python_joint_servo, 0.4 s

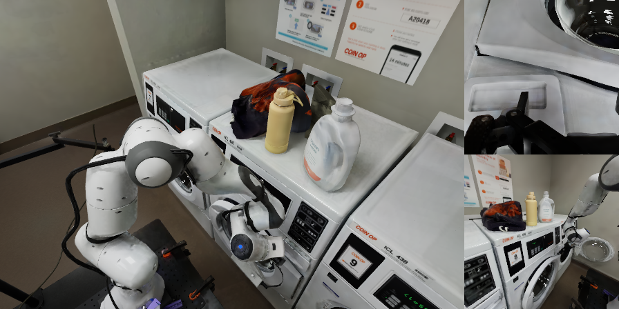R joints 18 19 -41 -143 115 155 -128, 456 -207 -284, 54 2 -84, 1 100 2, 83. Camera 40 -434 663, 48 54 -69, 75 -66 0
arm.servo_j([0.320, 0.333, -0.711, -2.494, 2.002, 2.701, -2.233])
arm.gripper.move(0.083)

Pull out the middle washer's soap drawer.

arm.servo_j([0.314, 0.376, -0.713, -2.460, 2.048, 2.683, -2.278])
